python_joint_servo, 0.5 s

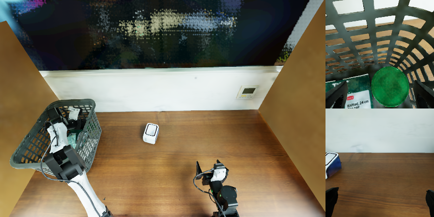R joints 4 1 1 -6 -2 3, 243 -224 179, 99 12 -10, 11 -99 -6, 100. L joints 35 137 131 -49 32 35, 530 526 168, 70 -14 -70, -16 -99 4, 81. Camera -48 -7 894, 69 1 -73, 0 -100 -2
right.servo_j([0.065, 0.020, 0.015, -0.100, -0.030, 0.058])
right.gripper.move(0.100)
left.servo_j([0.615, 2.394, 2.285, -0.847, 0.555, 0.603])
left.gripper.move(0.081)

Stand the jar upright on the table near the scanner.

right.gripper.move(0.101)
left.servo_j([0.556, 2.447, 2.378, -0.957, 0.421, 0.580])
left.gripper.move(0.096)
